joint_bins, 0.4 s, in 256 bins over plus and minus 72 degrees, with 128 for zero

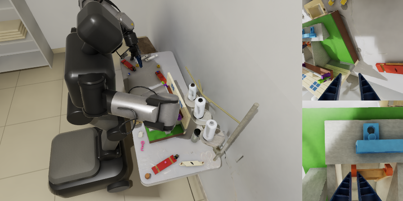R joints 88 -167 -69 -120 120 -53 8, 304 -120 92, 14 3 -99, -6 100 2, 8. L joints -10 108 -45 -115 -26 -34 136, 268 287 191, 18 -60 -78, 30 79 -54, 26. Camera 115 -677 1085, 14 58 -80, 97 -23 0

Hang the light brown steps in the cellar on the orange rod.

133 129 124 128 131 125 127 0 128 128 128 128 128 128 128 65
